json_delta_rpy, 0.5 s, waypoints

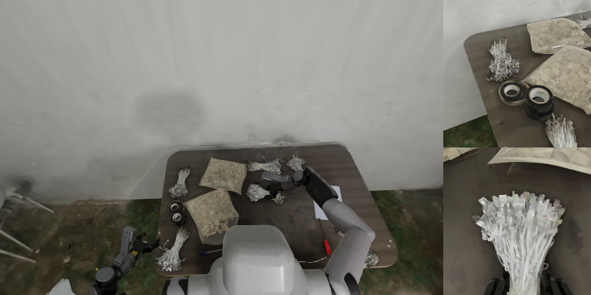R 515 -153 17, 14 56 -82, 97 -23 0, 36. L 263 420 125, 75 -31 -58, -38 -92 0, 70. Camera -91 80 1185, 63 0 -78, -3 -100 -3

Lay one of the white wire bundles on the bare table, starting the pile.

{"right": {"position": {"x": -1.2, "y": -0.1, "z": 41.8}, "rotation": {"roll": 0.1, "pitch": 0.0, "yaw": 0.0}, "grip": 0.00}}
